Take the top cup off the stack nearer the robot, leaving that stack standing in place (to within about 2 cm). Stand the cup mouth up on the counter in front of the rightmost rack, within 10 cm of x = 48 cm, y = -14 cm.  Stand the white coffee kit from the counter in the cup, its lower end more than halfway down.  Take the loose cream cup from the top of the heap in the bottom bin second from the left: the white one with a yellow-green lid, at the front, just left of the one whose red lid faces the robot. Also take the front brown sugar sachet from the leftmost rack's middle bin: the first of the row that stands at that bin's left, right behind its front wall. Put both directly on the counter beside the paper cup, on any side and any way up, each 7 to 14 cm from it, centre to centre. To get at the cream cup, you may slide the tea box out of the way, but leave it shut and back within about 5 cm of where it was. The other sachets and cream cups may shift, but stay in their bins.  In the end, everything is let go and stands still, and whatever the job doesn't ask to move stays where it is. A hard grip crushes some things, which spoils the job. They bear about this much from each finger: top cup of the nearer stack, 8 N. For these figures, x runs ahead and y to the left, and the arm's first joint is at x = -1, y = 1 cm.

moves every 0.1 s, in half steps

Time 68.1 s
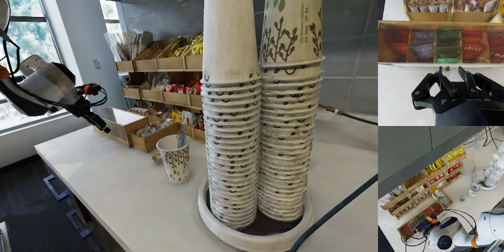C523 R406574435532588534574500432056e393447322

R543514559
R549514562e552534542
R554514566e552536544
R556514568
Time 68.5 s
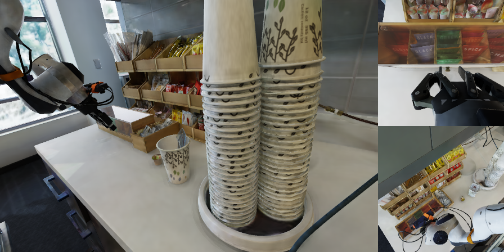C523 R411574441531588535574500432056e397450326

R553514564
R551514562
R544516553
R538516545
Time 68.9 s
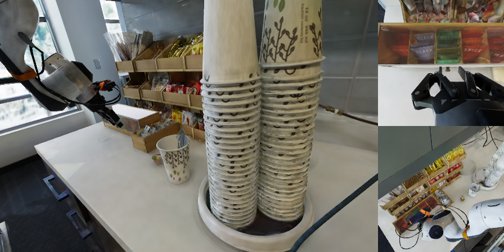C523 R416574447531588535574501433056e401452329

R510480525
R485442509
R471406514507498493500
R469378519513498485500
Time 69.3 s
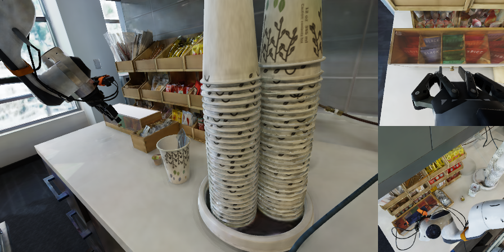C523 R412567452530588538575503434056e399451328

R480368526520498476500
R488370529524498472500
R495378543526500474500
R501384556526500474500
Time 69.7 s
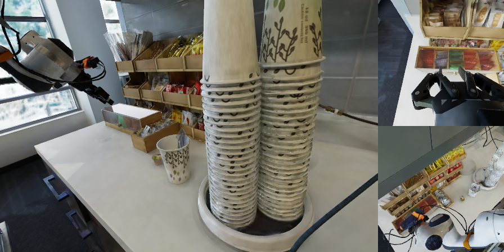C523 R408547458538579548577501437056e389447323

R515398581520500480500
R526412600517502485500
R534438598511502493500
R533468588506502498500
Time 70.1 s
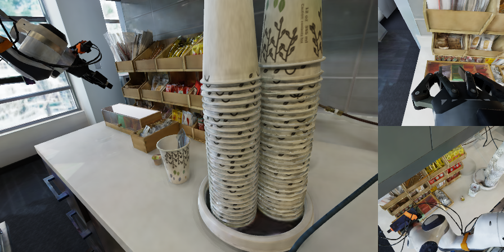C523 R408532468545571554578500437056e388447323

R532492574
R529504562
R526506552
R524506546
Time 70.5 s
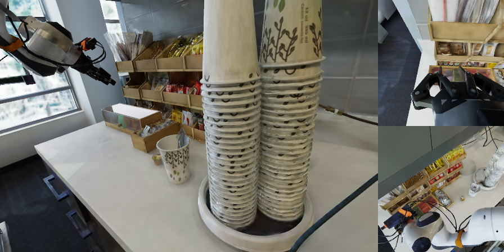C523 R410530474544571554577501437056e392449327

R523504540
R523504538
R525504536
R525504534
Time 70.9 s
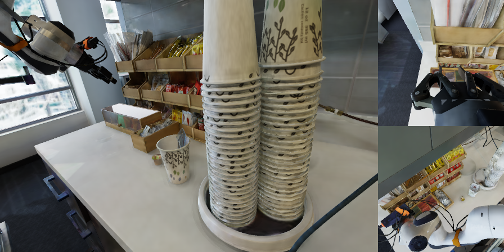C523 R410529477544572555578501437056e394450330

R524506528
R524508524
R522510520
R522510518
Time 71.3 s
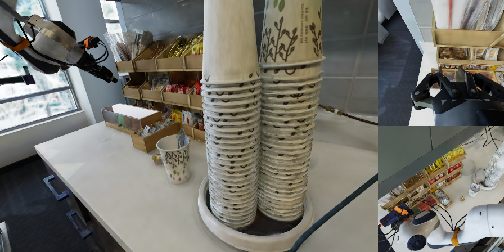C523 R411528478543572555578501437056e394451330

R521510516
R521510516
R519510514
R513508511
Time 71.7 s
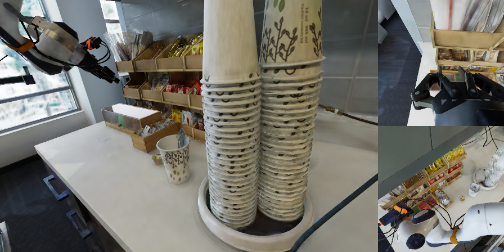C523 R413529480544571554578500437056e396452332

R507504507
hold
R498496498
R498496496
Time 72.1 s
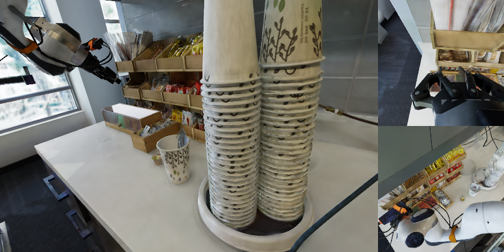C523 R413530481544571554578500437056e397453333

R498496494
R500498494
R502498494
R502498494
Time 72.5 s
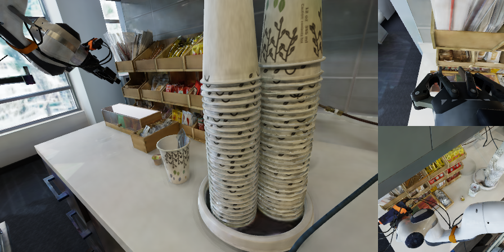C523 R413530481544571555578500437056e397453333

R502498494
R502498494
R502498494
R502498494
R502500494
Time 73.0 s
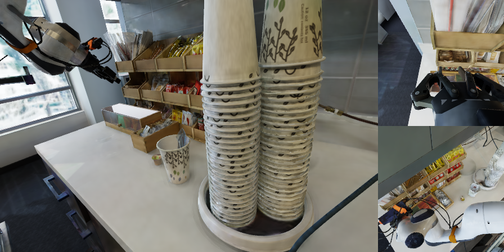C523 R413530481544571555577500437056e397453333

R500502494
R500502496
hold
hold
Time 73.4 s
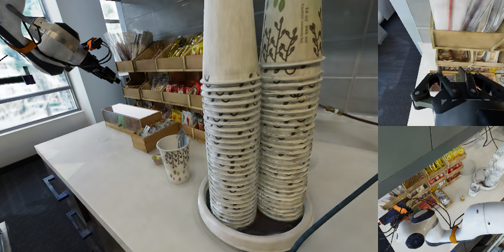C523 R413530480545571554577500437056e396453333

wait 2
R511506513
R522512524
R533518537
R536524551
R535528563
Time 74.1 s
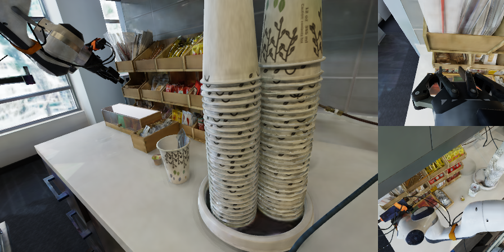C523 R418531482546570554577499436056e398454334

R534532569
R525530562
R516528553
R510524545
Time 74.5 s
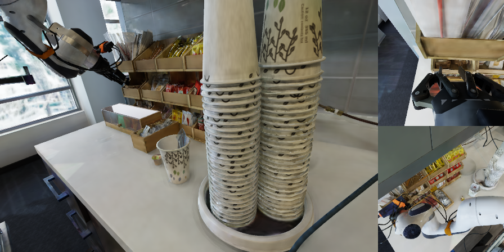C523 R422534487545571554576501435056e402458338

R507522540
R505516534
R502512528
R500510526
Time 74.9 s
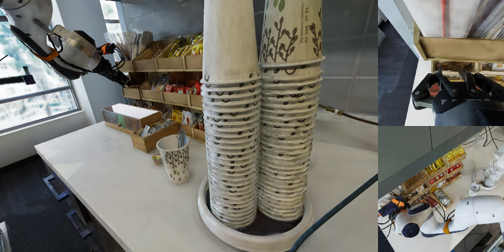C523 R423536488545571554576501435056e403460340

R500508522
R500508522
R500508522
R502508520
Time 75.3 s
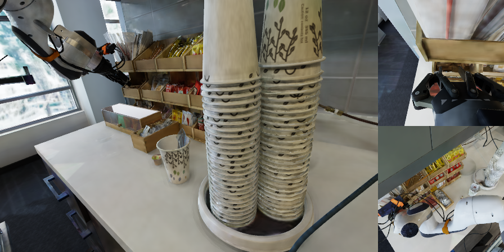C523 R423536490545571554577500436056e403461341

R501508514
R501504508500498500460
R500500504500500500460
R500496500502500500460
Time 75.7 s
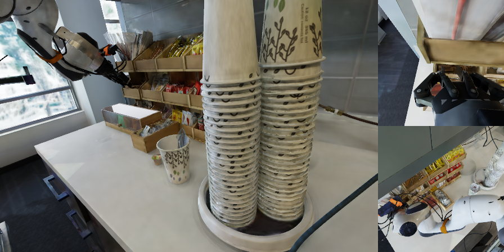C523 R423537492544571554577500437042e404463343

R500496498502500500460
R500496496500500500460
R500496496500500500460
R500496496500500500460
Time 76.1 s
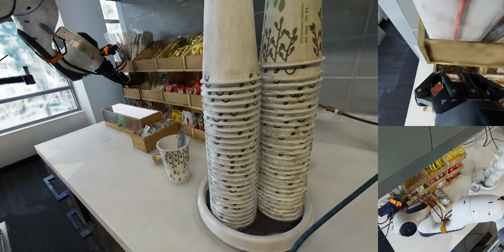C523 R423537492544571555578500437039e404463343

R500496496
R500498496
R500498496
R500498496
R498484494506500498490
R495470492509500493490
R495460490513500489490
R491456487517500489490
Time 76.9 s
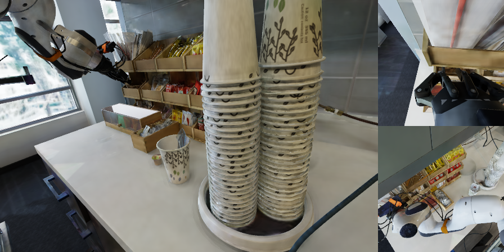C523 R424532492547567557578499437039e403461342

R486460481521500486490
R484462477523500486490
R480468472525498484490
R477470468527496484490
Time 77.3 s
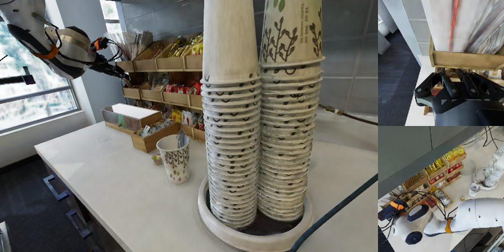C523 R422526491552558563578499437039e400458339

R470476452519494488490
R465480439512494495490
R467482416502494504490
R470486404495496508490
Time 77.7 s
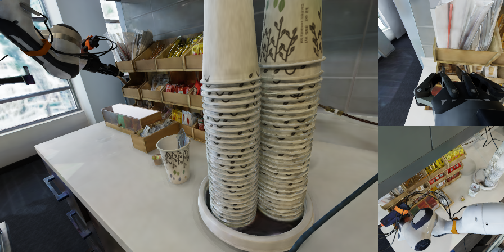C523 R417522486552550569580499440039e394452333

R481494415493498511490
R493502416489500511490
R498508424487500511490
R500514430485502513490
